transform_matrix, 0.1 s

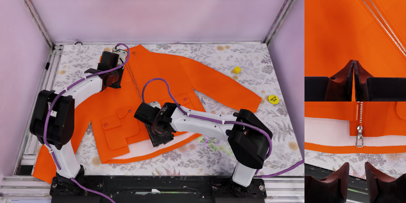R 160 -11 79, 21 11 -97, 39 -92 -2, 28. L 437 183 96, 64 -10 -76, -27 -96 -11, 0. Camera -173 0 971, 50 2 -86, 1 -100 -2
right matrix: 0.896 0.392 0.209 0.160 0.376 -0.920 0.113 -0.011 0.237 -0.023 -0.971 0.079; gripper: 0.028
left matrix: 0.716 -0.269 0.644 0.437 -0.273 -0.957 -0.095 0.183 0.642 -0.108 -0.759 0.096; gripper: 0.000

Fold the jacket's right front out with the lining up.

right matrix: 0.908 0.357 0.220 0.161 0.349 -0.934 0.072 -0.016 0.231 0.011 -0.973 0.059
left matrix: 0.613 -0.442 0.654 0.446 -0.304 -0.897 -0.321 0.164 0.729 -0.002 -0.685 0.123
